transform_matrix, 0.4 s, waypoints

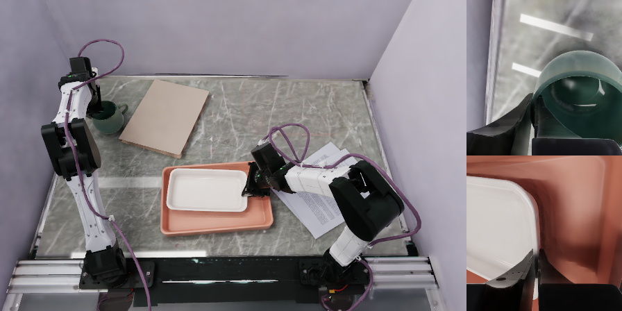R 252 -61 26, 34 41 -84, -2 -89 -45, 6. L 533 472 75, 42 31 -85, 24 -94 -23, 6. Camera -190 6 966, 52 -3 -85, -2 -100 2
right matrix: 0.939 -0.024 0.344 0.252 -0.174 -0.894 0.414 -0.061 0.297 -0.448 -0.843 0.026; gripper: 0.006
left matrix: 0.875 0.244 0.418 0.533 0.113 -0.943 0.313 0.472 0.471 -0.227 -0.853 0.075; gripper: 0.006

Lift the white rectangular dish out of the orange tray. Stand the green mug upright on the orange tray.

right matrix: 0.939 -0.027 0.343 0.253 -0.180 -0.889 0.422 -0.061 0.293 -0.458 -0.839 0.058; gripper: 0.000
left matrix: 0.875 0.245 0.418 0.524 0.117 -0.944 0.309 0.464 0.470 -0.221 -0.854 0.118; gripper: 0.000
